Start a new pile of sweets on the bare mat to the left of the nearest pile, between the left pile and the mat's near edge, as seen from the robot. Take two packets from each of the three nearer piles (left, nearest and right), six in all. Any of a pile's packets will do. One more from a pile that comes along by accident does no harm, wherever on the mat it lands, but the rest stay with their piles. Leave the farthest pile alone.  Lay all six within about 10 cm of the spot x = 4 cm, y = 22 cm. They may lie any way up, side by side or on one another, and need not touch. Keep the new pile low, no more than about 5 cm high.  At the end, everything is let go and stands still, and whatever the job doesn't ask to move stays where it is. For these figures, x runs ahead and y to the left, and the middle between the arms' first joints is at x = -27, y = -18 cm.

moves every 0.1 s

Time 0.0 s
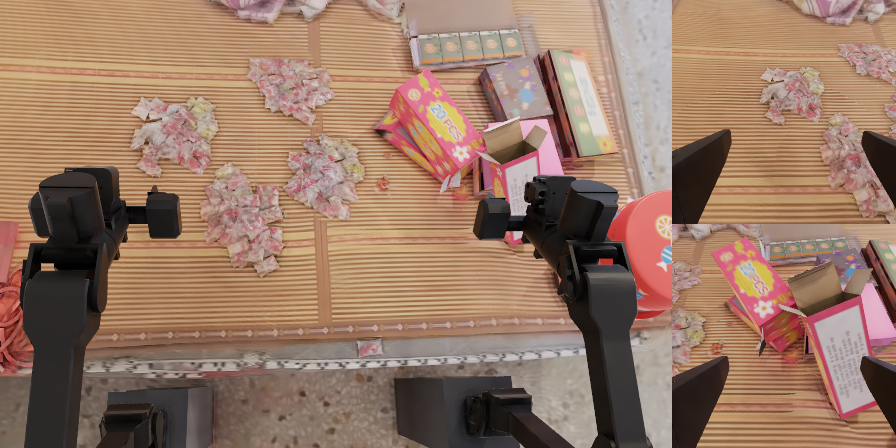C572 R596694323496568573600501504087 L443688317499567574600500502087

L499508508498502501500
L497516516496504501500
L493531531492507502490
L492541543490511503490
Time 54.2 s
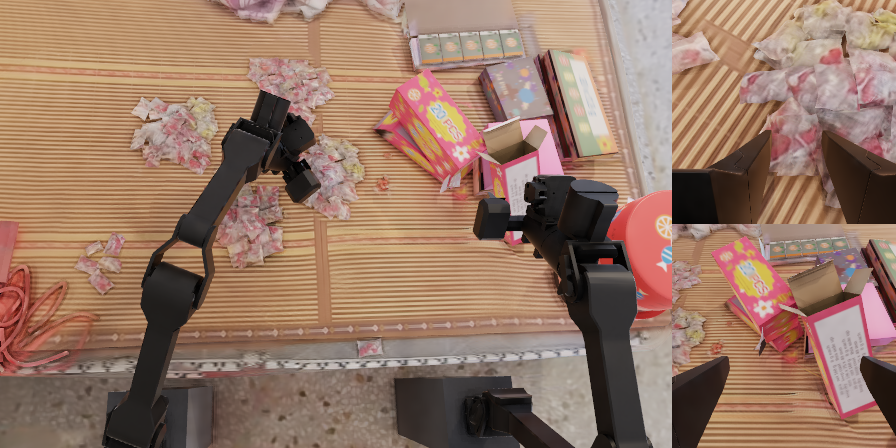C572 R596694323496568573600501504087 L510749359547584528554498416033

L500505500
L500505500
L500507499
L500507499
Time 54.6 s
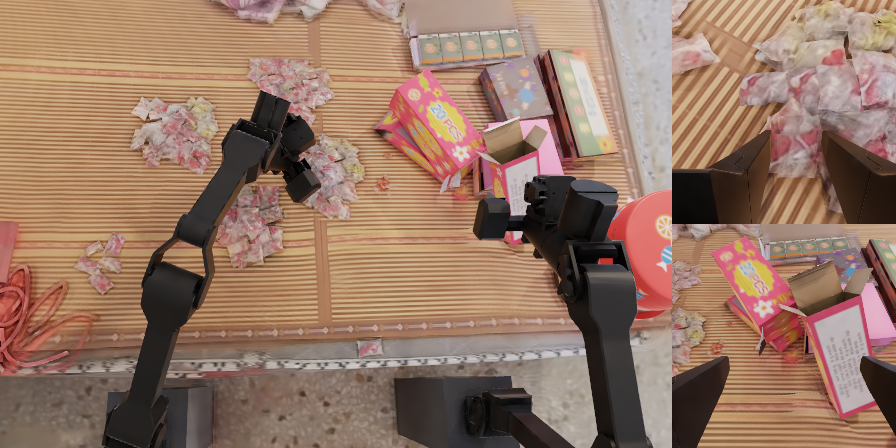C572 R596694323496568573600501504087 L510750360547583529554498416033

L500500500500500500500
hold
hold
hold
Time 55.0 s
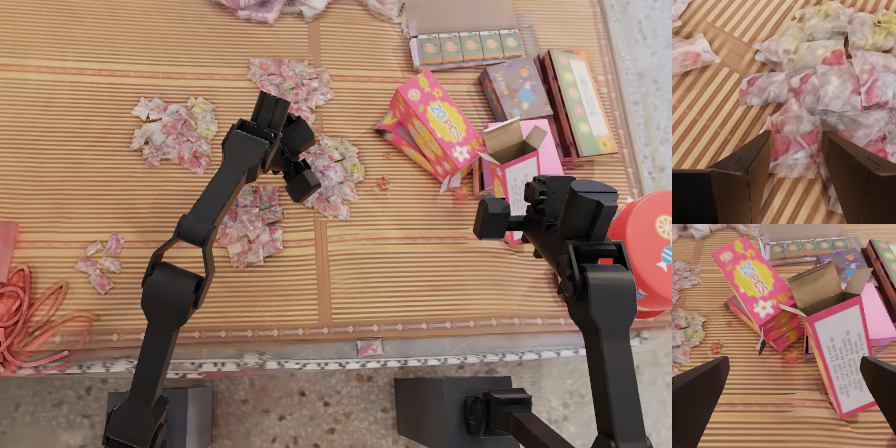C572 R596694323496568573600501504087 L510750360547583528554498416033

L500503500500500500495
L500503500500500500495
L500502500500500500494
L500502500500500500494
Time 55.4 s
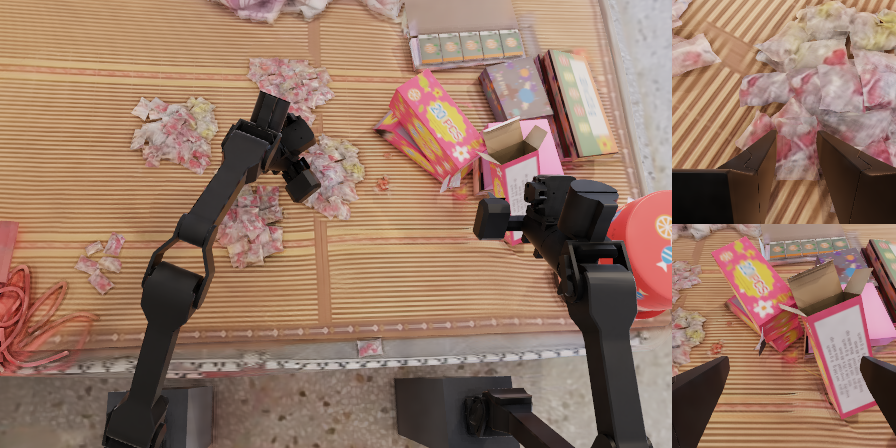C572 R596694323496568573600501504087 L510750360548583529554498416024

L499501499500500500495
L500502499500500500494
L499500500499500500495
L500498500499500501495
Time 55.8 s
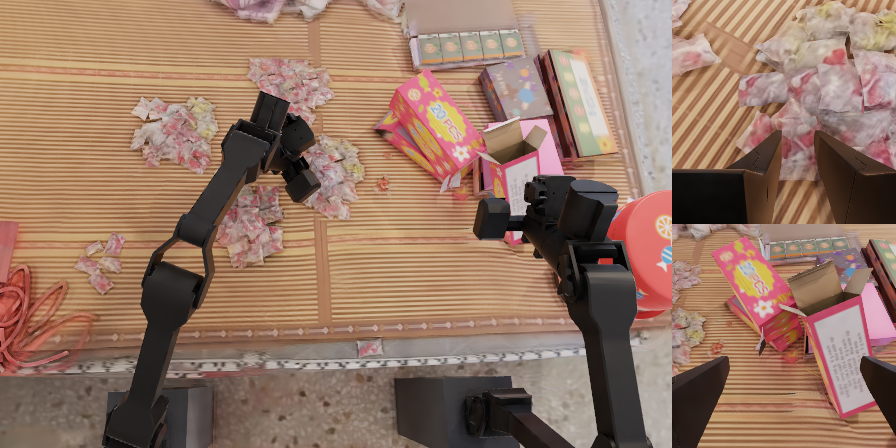C572 R596694323496568573600501504087 L510750360548583529554498416019

L500493500500500500494
L501489500501500500495
L498483499501500500495
L496481498500500500507
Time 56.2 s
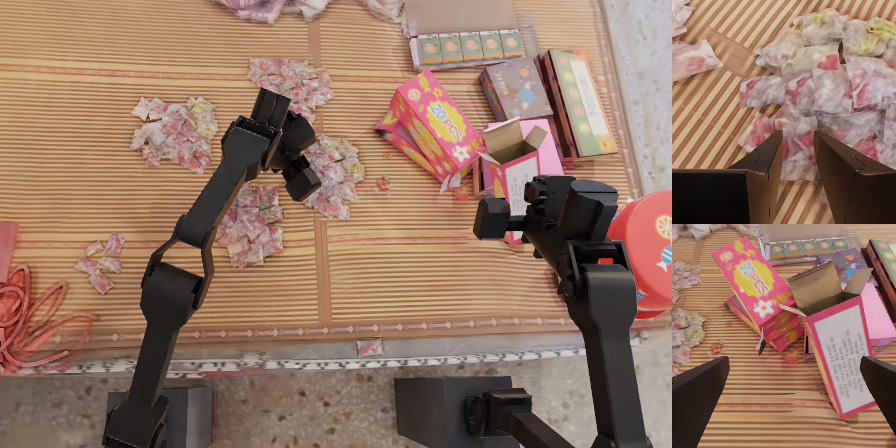C572 R596694323496568573600501504087 L510746359547584528554498416018

L492482496
L489484494
L493491496
L498497498
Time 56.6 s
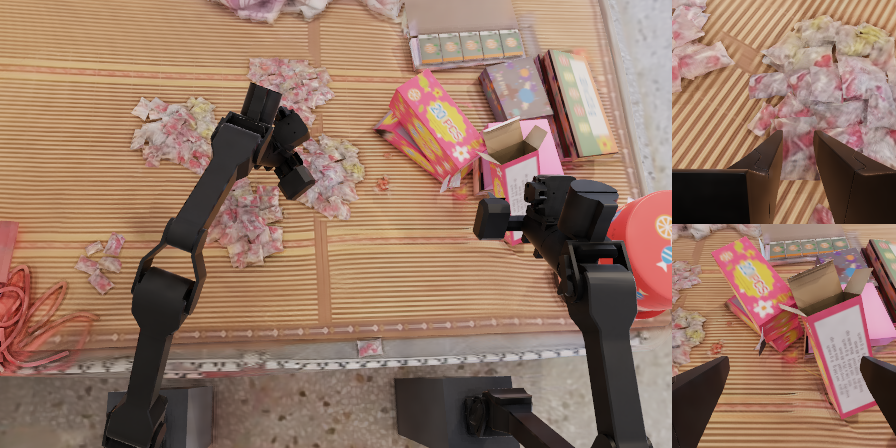C572 R596694323496568573600501504087 L507741358547584528554498416018

L501498500
hold
L500498501
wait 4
L494496495501499500500
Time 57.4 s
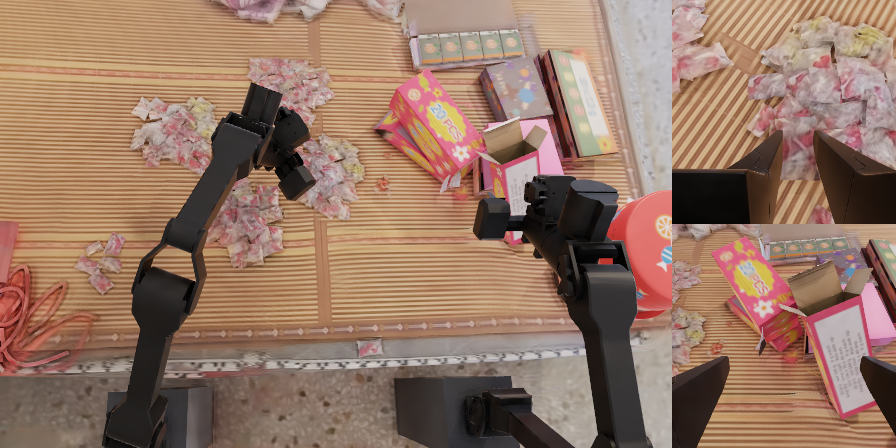C572 R596694323496568573600501504087 L507741357547584528554498416018

L487492490501498500500
L471495477500495500500
L456499468499493500500
L448502462499490500500
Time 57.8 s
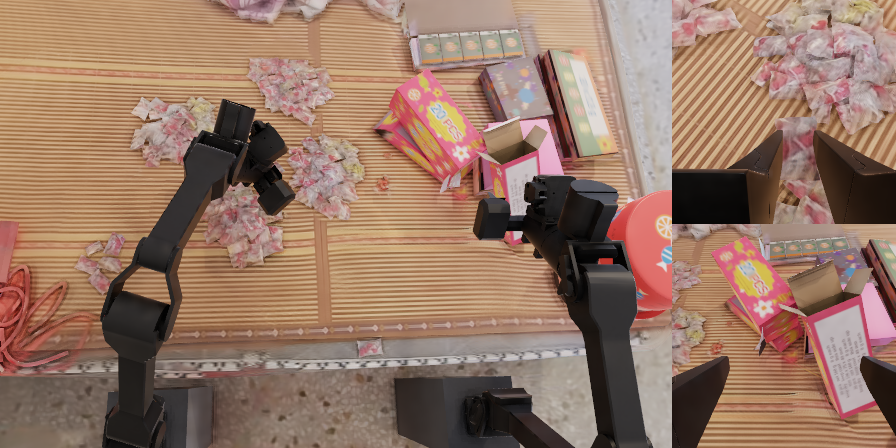C572 R596694323496568573600501504087 L494739348545583532560498420018

L447501460500489500500
L447500459500487500500
L446500459499486500500
L446501460499485500500
